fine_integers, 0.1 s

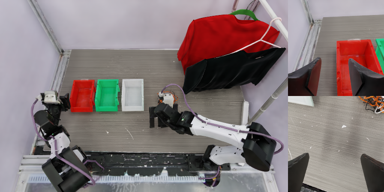R 196 -71 90, 60 28 -75, 21 -96 -18, 89. L 295 408 178, 100 1 2, 1 -100 -7, 46. Camera -165 2 961, 50 0 -87, 0 -100 -1
19636,-7076,8959,-27218,-2046,-9637,8880,29518,40839,17849,-21652,618,-22005,4622

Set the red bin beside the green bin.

19609,-7091,8942,-27220,-2057,-9630,8880,29535,40830,15867,-23083,-147,-21297,4654
